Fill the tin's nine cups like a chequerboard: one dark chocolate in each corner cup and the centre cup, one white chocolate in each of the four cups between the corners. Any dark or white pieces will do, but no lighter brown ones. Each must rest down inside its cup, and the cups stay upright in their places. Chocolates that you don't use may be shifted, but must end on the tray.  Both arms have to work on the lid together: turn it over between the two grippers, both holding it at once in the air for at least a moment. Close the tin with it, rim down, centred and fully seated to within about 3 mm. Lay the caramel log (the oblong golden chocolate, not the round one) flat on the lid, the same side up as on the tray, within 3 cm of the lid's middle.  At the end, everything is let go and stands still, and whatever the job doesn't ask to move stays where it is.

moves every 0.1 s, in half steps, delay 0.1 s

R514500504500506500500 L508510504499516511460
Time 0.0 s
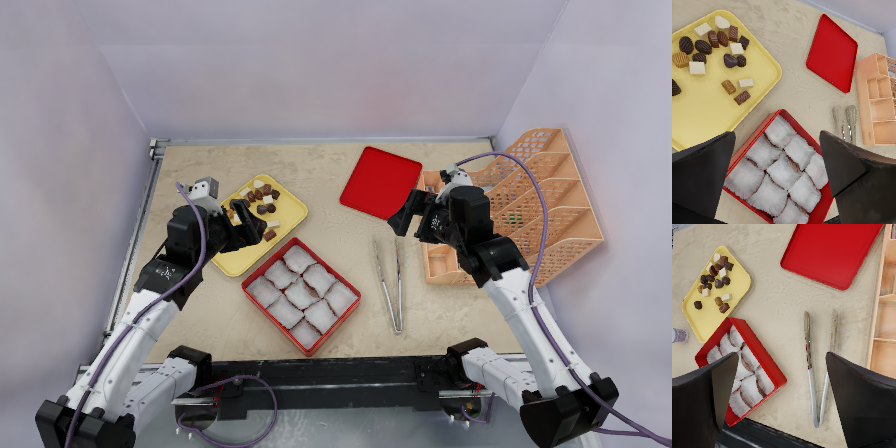C559 R545687361465555576590542511087 L455693359528546584589455496087

R530500509500512500500 L514520510498532520460
R560500519500522500500 L520542530491558538465
R588500527500532500500 L521556548487578552490
R589500525500534500500 L521562567481592560494
R577498520502528499500 L519564569480602565500
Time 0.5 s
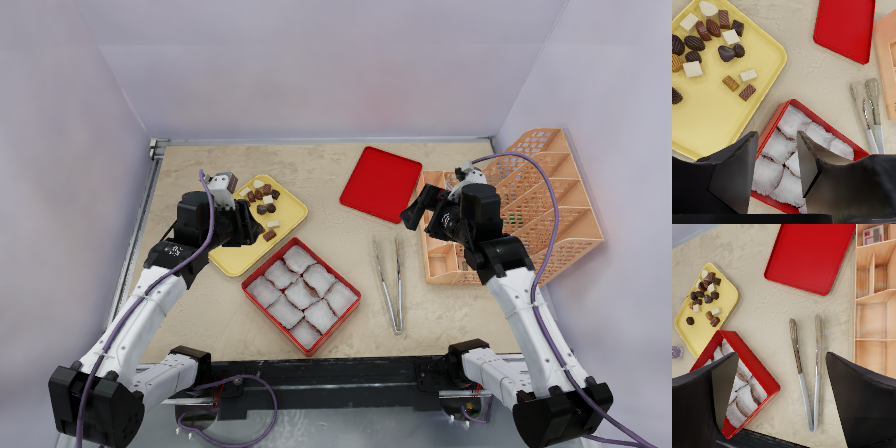C559 R556687365477556580591541497087 L457704366538563568592472475040

R552498513502520499500 L519560567480606563500
R541498510502516499500 L514554565479606561500
R527496506502510499500 L513554561478600557500
R521498506500508500500 L512556553475594556500
R514496504 L517550541481582546500
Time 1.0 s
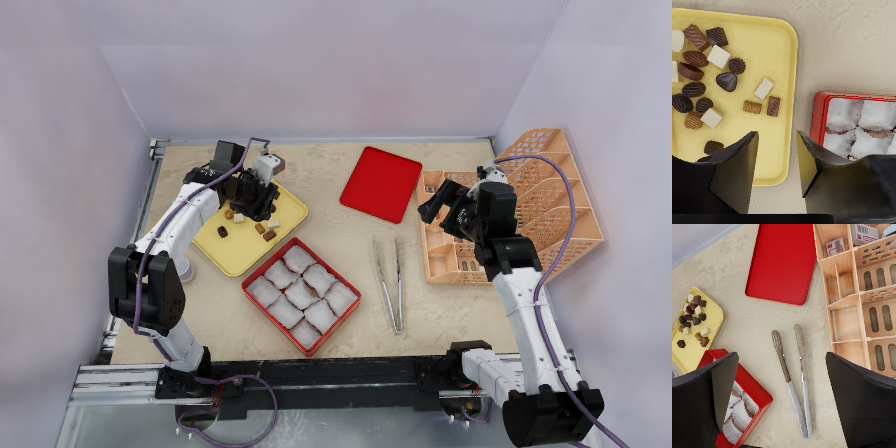C559 R564687367485556582590541488087 L459717386539586534571495430040

R509496503 L519544534485570540500
R505496503 L514546525493548525500
R505496503 L513550527498530515500
R505496503 L509556514500516506500
R505496503 L508556512501510504500
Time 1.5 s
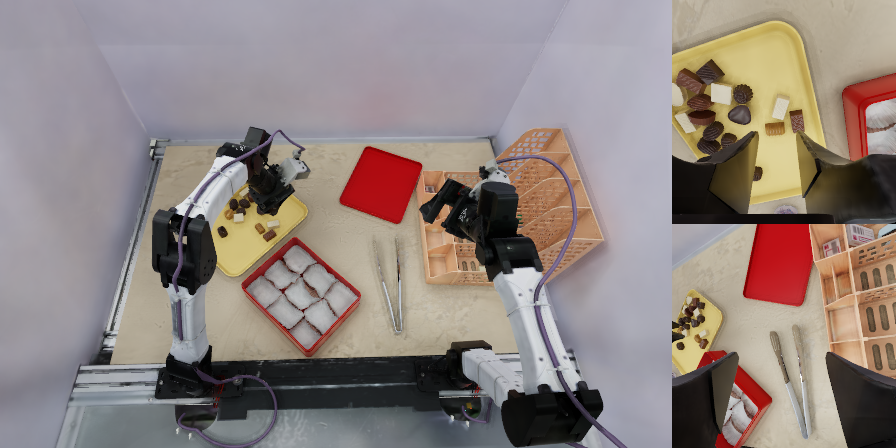C559 R564687367486556582590541488087 L461728393532593518550499414040

R505496503 L509548508503508501500
R503496503 L507544502501506502500
R501496502 L508534498499506503500
R501494502 L507524496
R501494502 L507516496
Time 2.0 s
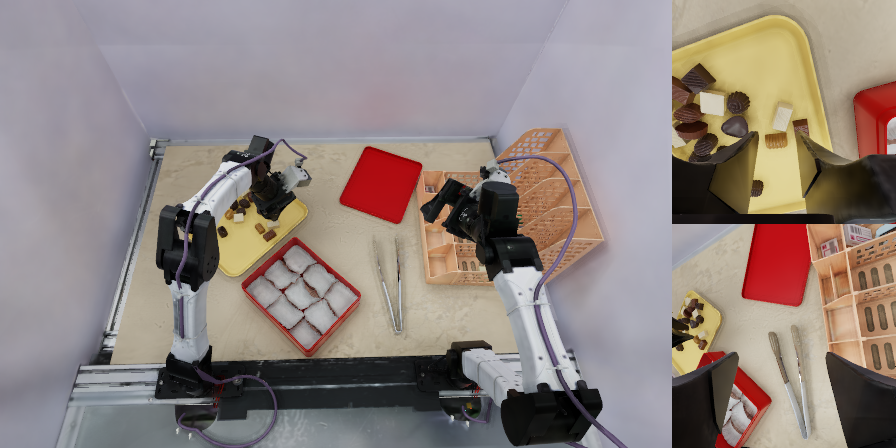C559 R565687367486556581590541487087 L461734394532593518550500413040

R500494500 L507512496
R500494500 L508508498
R500494500 L508506498
R501494502 L510506497
R501494502 L507506496
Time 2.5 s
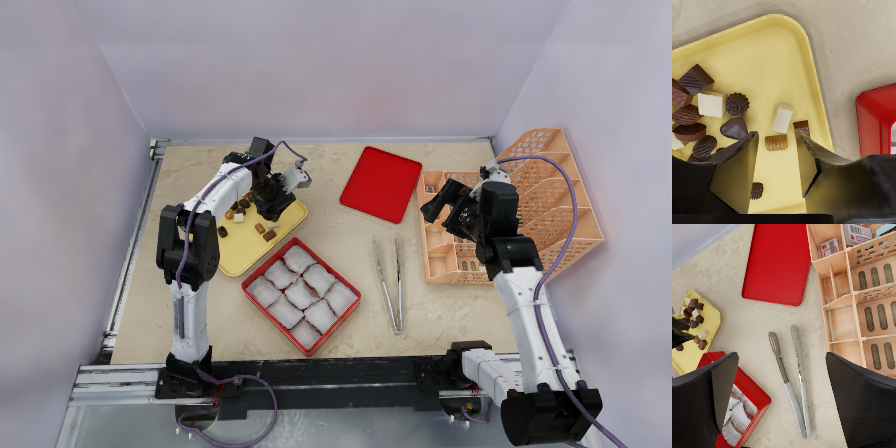C559 R565687367486556581590541487087 L462735394532593518549500413040

R500494500 L505506496
R500494500 L501506497
R500494500
R500494500
R500496500
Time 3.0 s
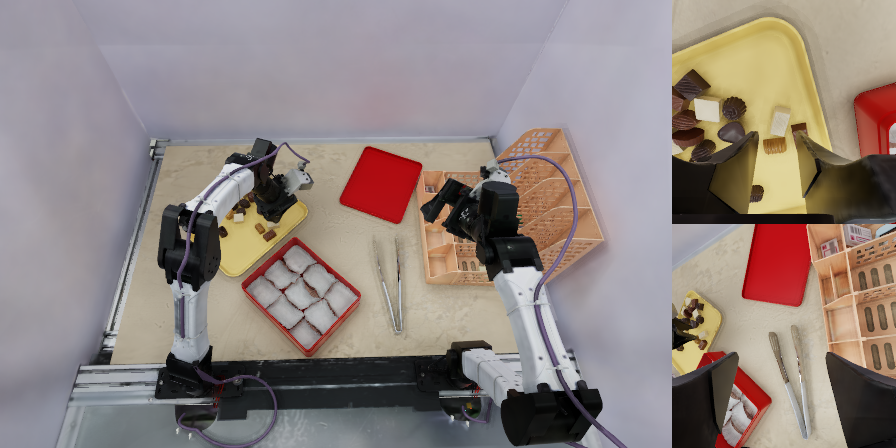C559 R565687367486556582590541487087 L462736393531593517547500412040

hold
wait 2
L502508499500510500495
L506518500500522500495
L507526502500522500500
L509530501499518498500
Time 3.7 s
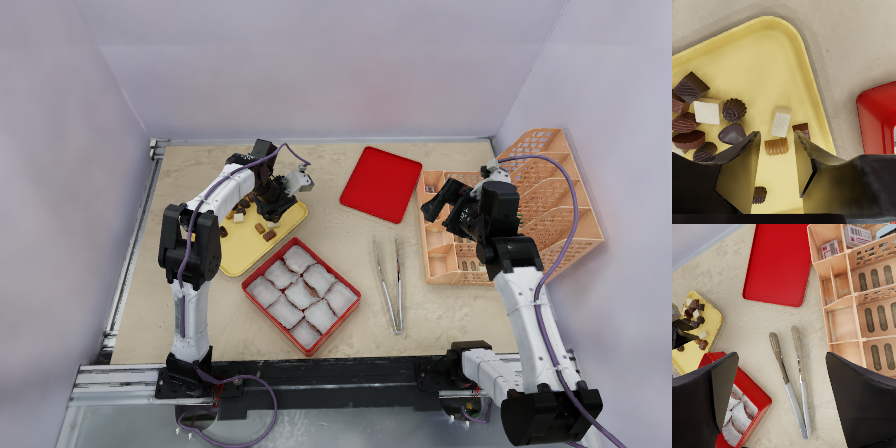C559 R565687367486556582590541487087 L462738393531594515542501409035

L511526503501510496500
L511522503501506496500
L511522501500504494500
L511522501500502494500
L510520497
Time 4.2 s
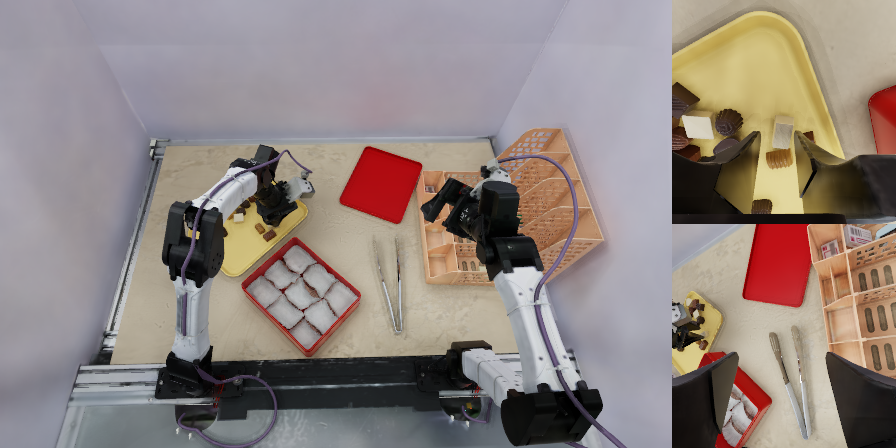C559 R565687367486556582590541487087 L462744393531594514539501408035

L510514497498502494500
L510506499
L511500501
L511498501
L511496501
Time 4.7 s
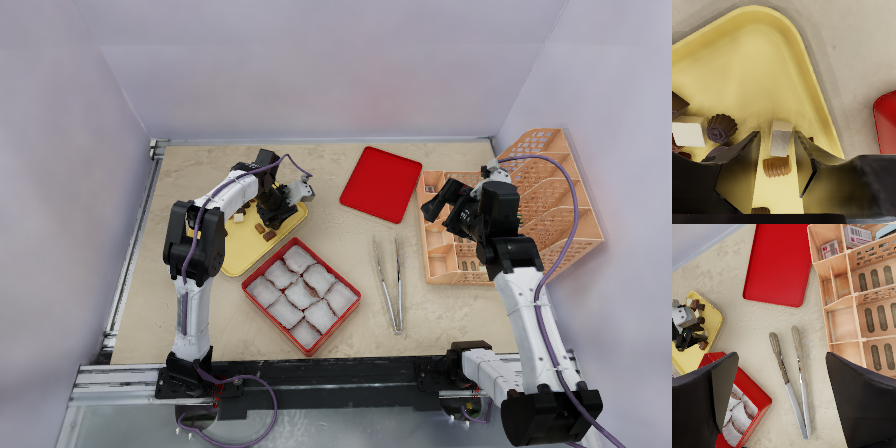C559 R565687367486556582590541487087 L462746393531594513539500408035

L511496501
L507496502
L505496503
L503496503
L501496504
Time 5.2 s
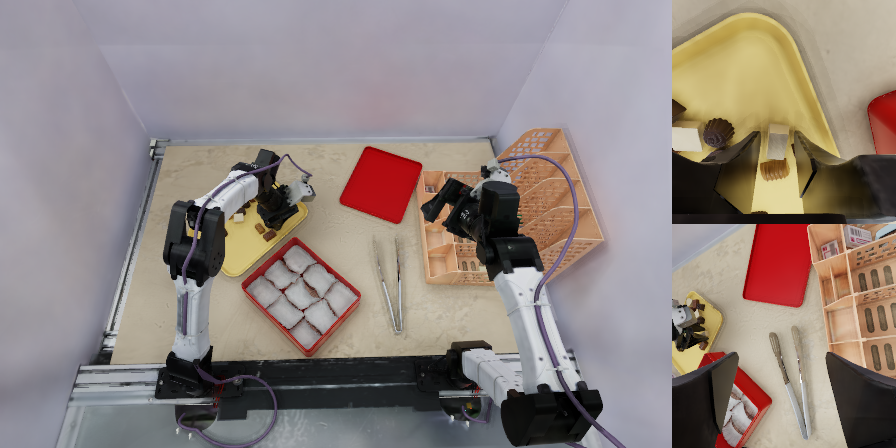C559 R565687367486556582590541487087 L463746393533594512538498408035

L501496504
L501496504
L501496504
L501496502
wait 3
L500498500501500502473
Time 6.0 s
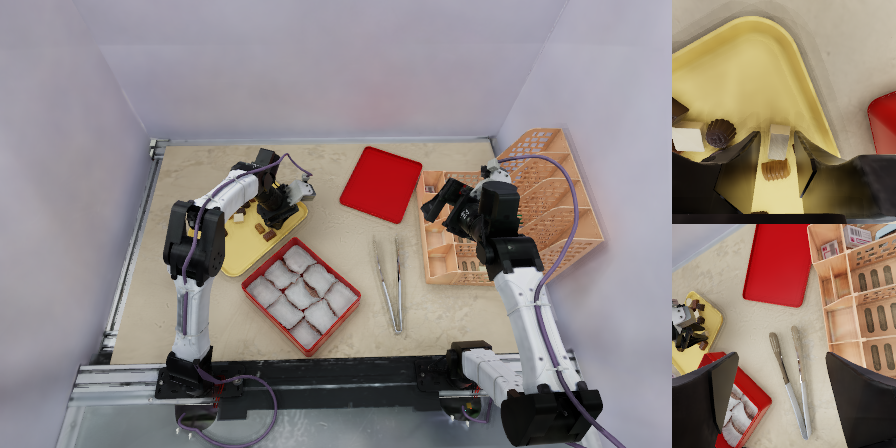C559 R565687367486556582590541487087 L463746393533593512538499408035

L500498500501500502473
L498498501501500502482
L496498501501498502490
L496498501501498502490
L496498501501498502490
L496498501
L496498501
L496498501
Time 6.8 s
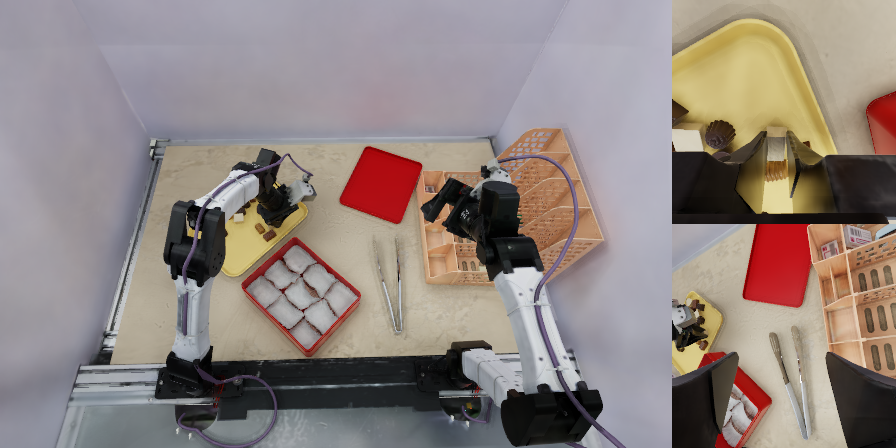C559 R565687367486556582590541487087 L464746393533594512538499407020

hold
hold
L499482504502500499490
L503466510505500496490
L503436510505498496490
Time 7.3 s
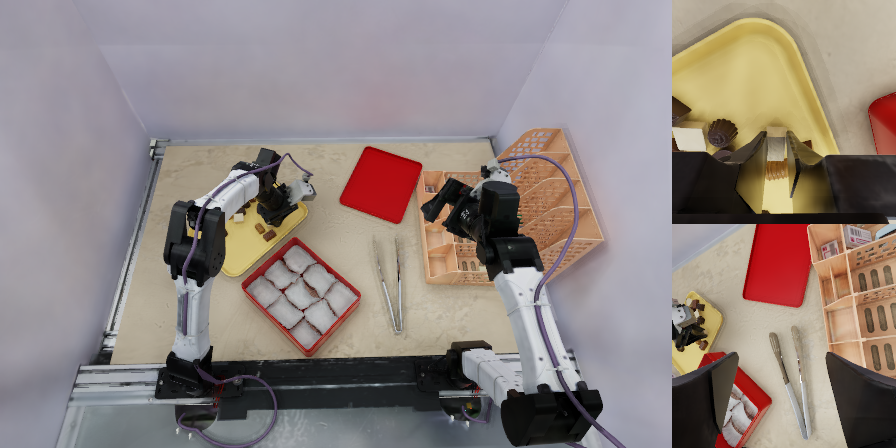C559 R565687367486556582590541487087 L464744394533593514538500408020

L502412506501494497490
L511382476499484496490
L519364446494476495490
L547388393494466494490
L571410365497458490490
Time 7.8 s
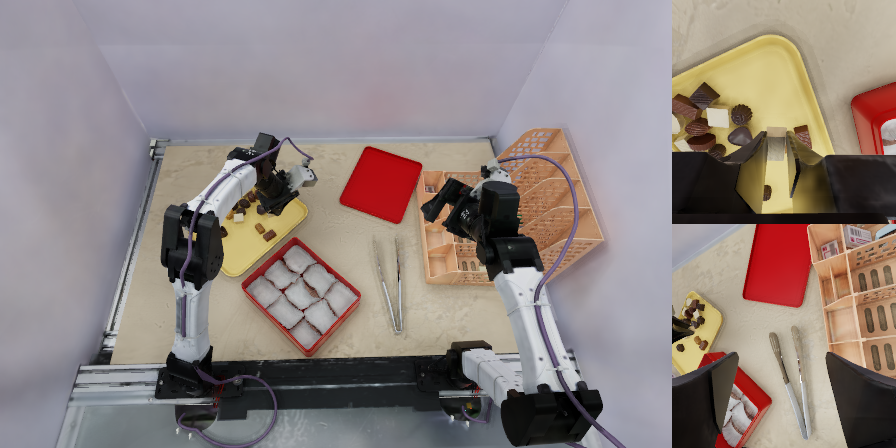C559 R565687367486556582590541487087 L467727392533593518545501411020

L585444335497456490490
L590468332497456490490
L586480339497454490490
L582486345497452490490
L578484348498454488490
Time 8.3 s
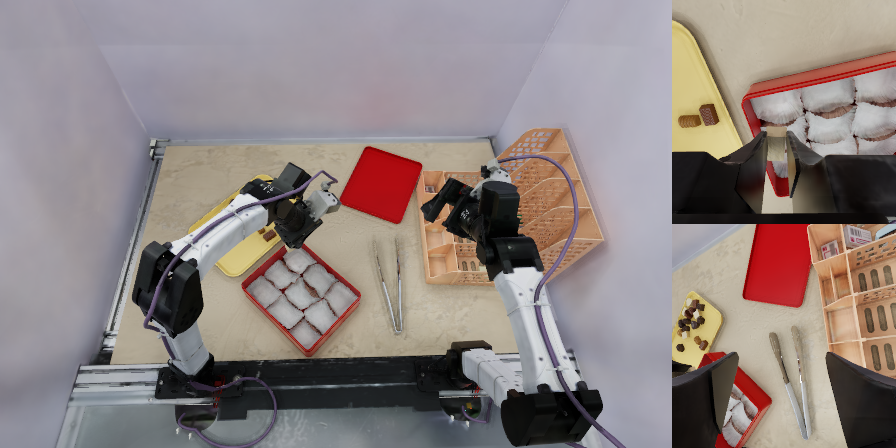C559 R565687367486556582590541487087 L485719356532593520559497420020

L579484350500456485490
L575492370502462485490
L571504390503468482490
L555536433504476486490
L539562463505484488490
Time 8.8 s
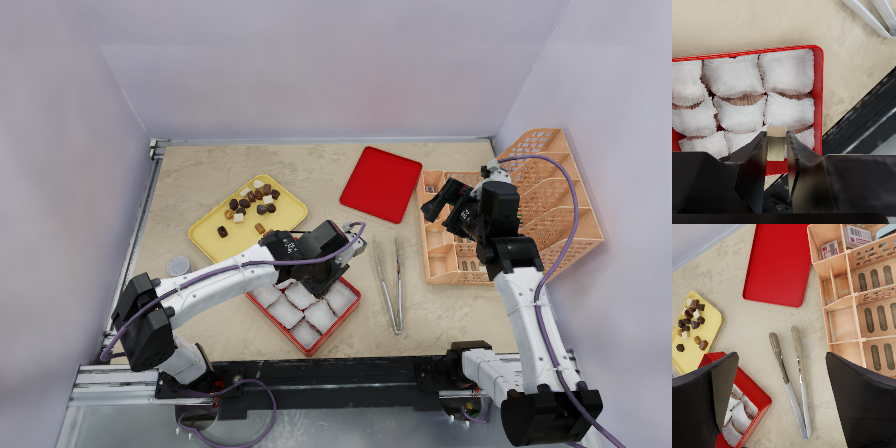C559 R565687367486556582590541487087 L500719327535591522568492427020

L520580492506490492490
L513590507506496492490
L507582510505498494490
L505574509503498497490
L505556511
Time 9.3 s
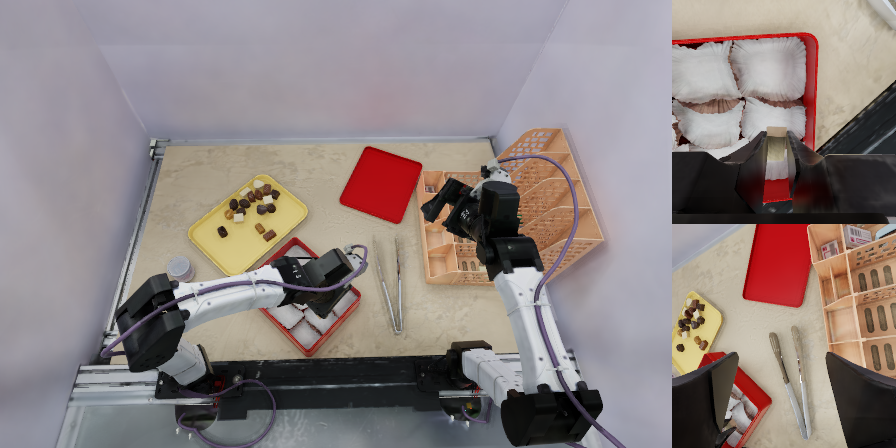C559 R565687367486556582590541487087 L500734324534591523569492428020

L505546511
L501544510503498497490
L499544509
L490540503499498503490
L484536497495498506490
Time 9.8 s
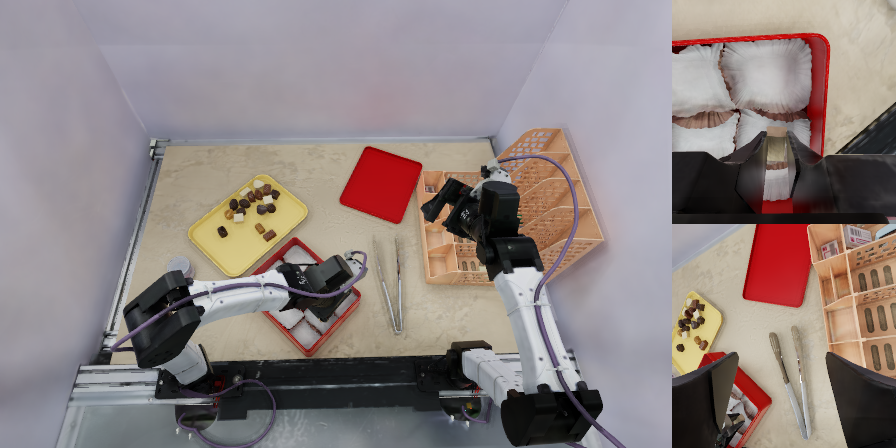C559 R565687367486556582590541487087 L501740325535591523569491428020

L485528498
L487524498
L487520498
L487520498
L487520498
L487518498
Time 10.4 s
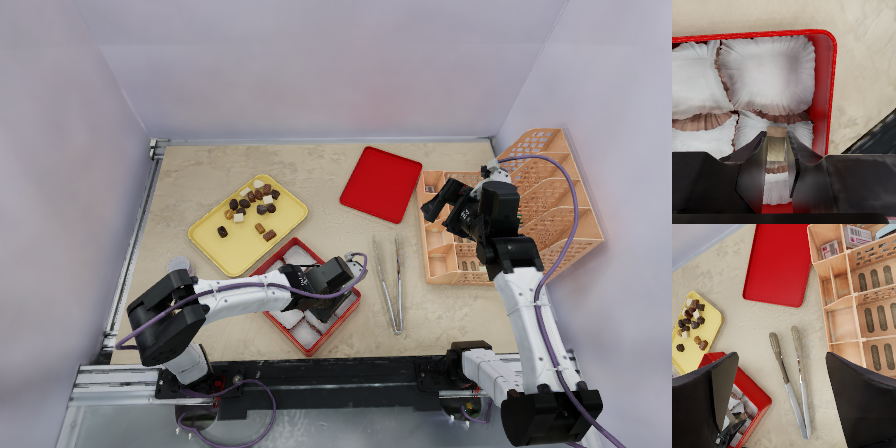C559 R565687367486556582590541487087 L500741324534591522569492428020

L489516499
L497508503
L500502506
L502500506
hold
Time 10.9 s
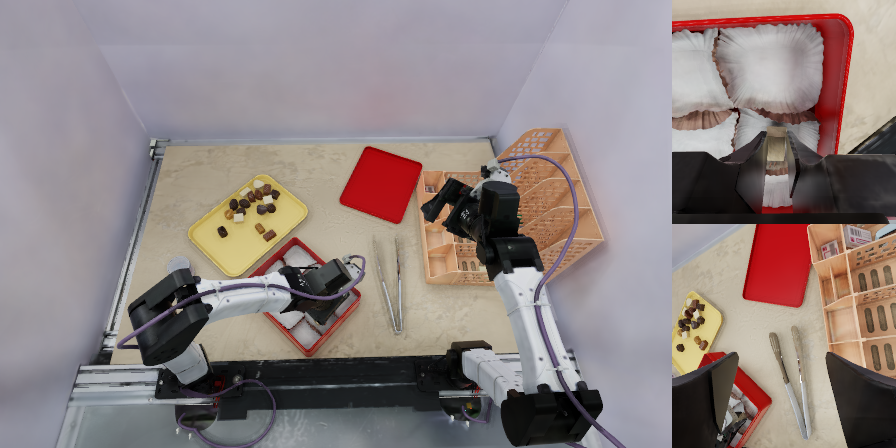C559 R565687367486556582590541487087 L499743324533592522570492429020

hold
hold
hold
L499500498500500500514
L499500498500500500509
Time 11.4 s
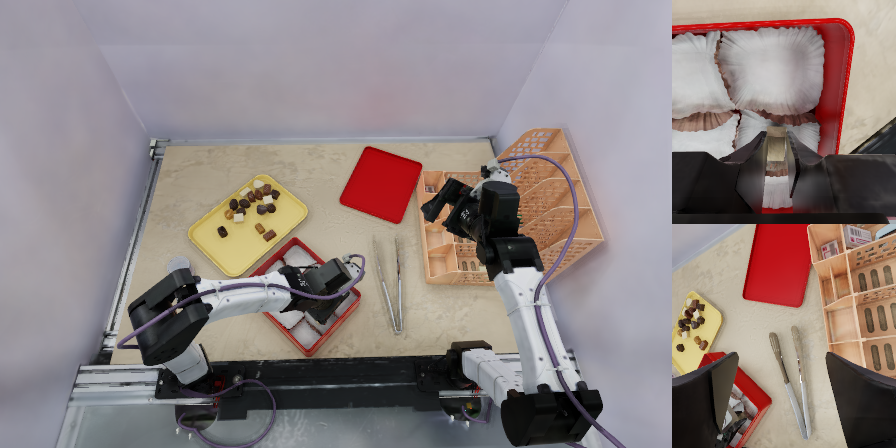C559 R565687367486556582590541487087 L499743324533592522570492429020

L499500498500500500507
L499498498
L499484498
L499468498
L499428498
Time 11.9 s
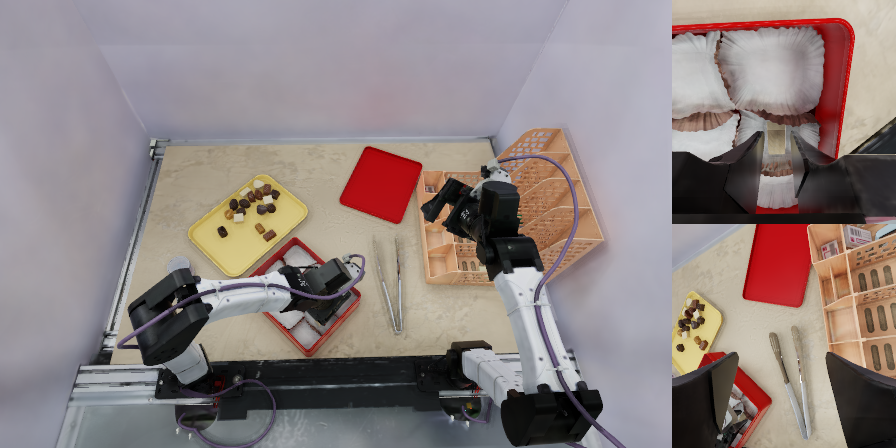C559 R565687367486556582590541487087 L499743324532592522570492429028

L500386500
L495354504
L480346502500500500500
L441386518496484508510
L411424538493468511510
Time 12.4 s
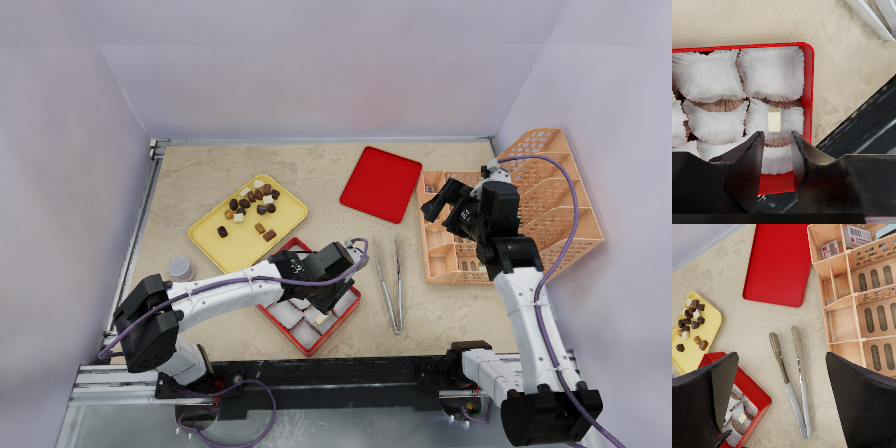C559 R565687367486556582590541487087 L500721327536590525571491430030

L376466566493452511507
L360482583494442508500
L358486594497436505500
L354496596497436505500
L353504594496436508500
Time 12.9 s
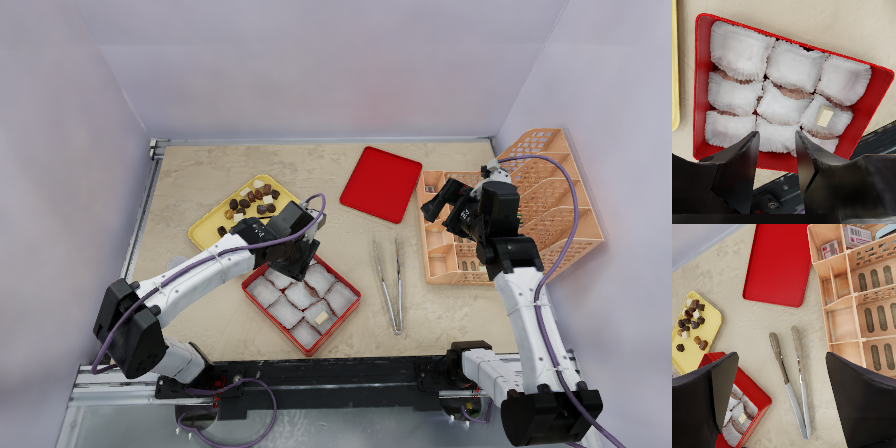C559 R565687367486556582590541487087 L476718346522592533592492461037

L353506594496434508500
L356510595494434508500
L362506601496432508500
L366498607498432507500
L366494607500430506500
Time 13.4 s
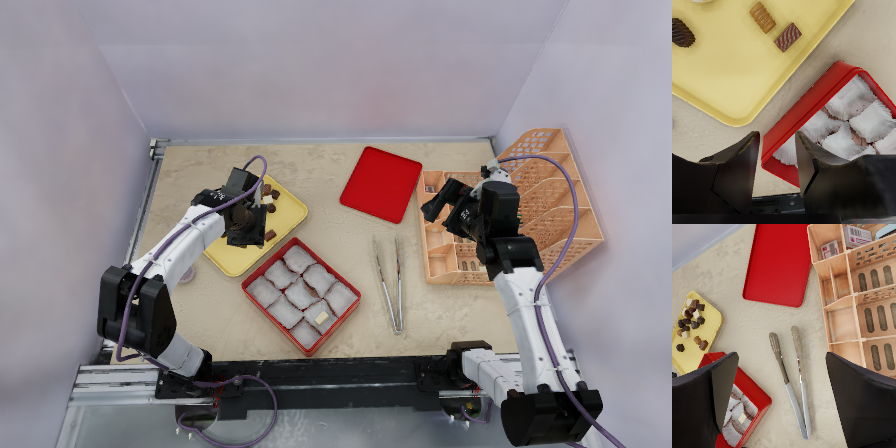C559 R565687367486556582590541487087 L447722366502594535600495505037

L373498602502434506500
L381502596502438506500
L409522577504452505500
L434536562504466505500
L461548535503480503500
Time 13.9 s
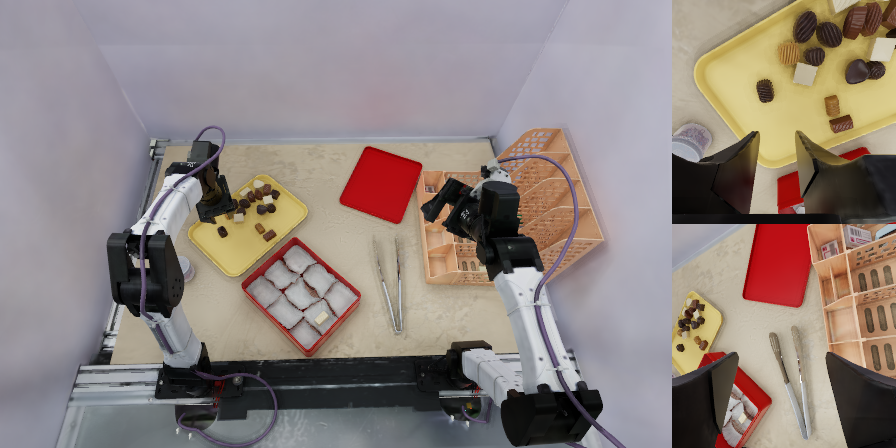C559 R565687367486556582590541487087 L426727384488594533592498540037

L479548527505490503500
L486538517505494503500
L491534505503494503500
L492526502501496502500
L493518498
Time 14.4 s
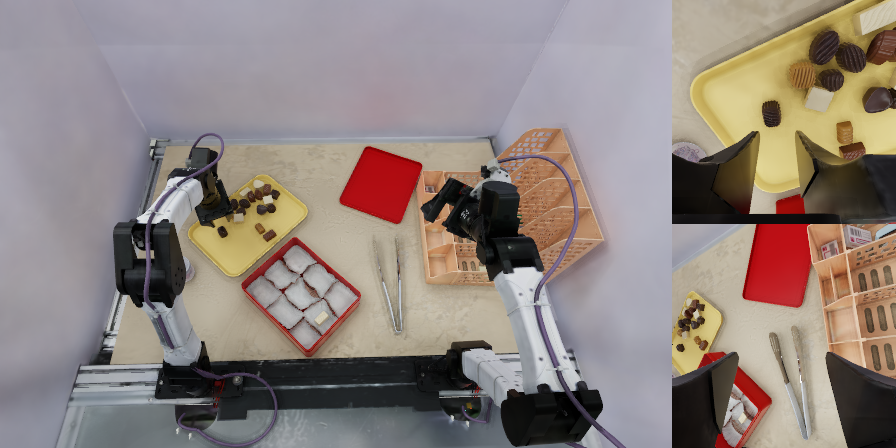C559 R565687367486556582590541487087 L425735386487594532591498542037

L492508500
L494504500
L494500502
L494500502
L494500500
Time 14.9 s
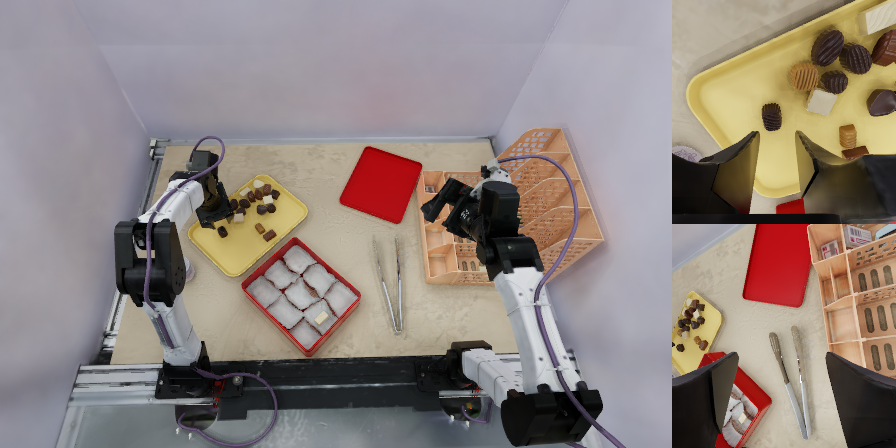C559 R565687367486556582590541487087 L425736386487594533591498542037

L494500500
L494500500
L494500500
L496500499
hold
hold
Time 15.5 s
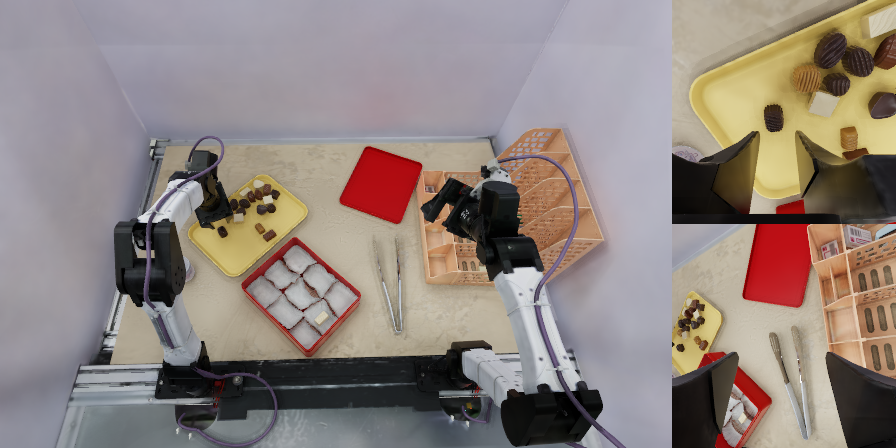C559 R565687367486556582590541487087 L424736386486593533590498544037

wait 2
L498510501499498503500
L494518502
L494526502
L496528501
L498528501
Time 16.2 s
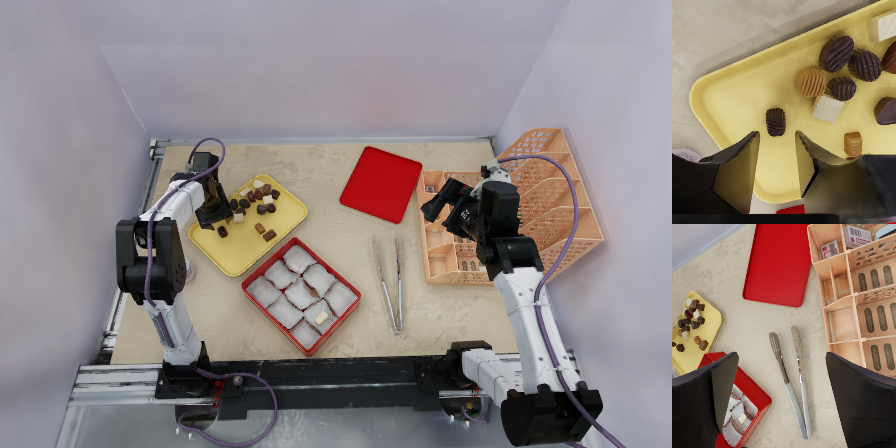C559 R565687367486556582590541487087 L423739386484594531589500545037

L499526503
L499526504
L499524503
L501520502
L500514500
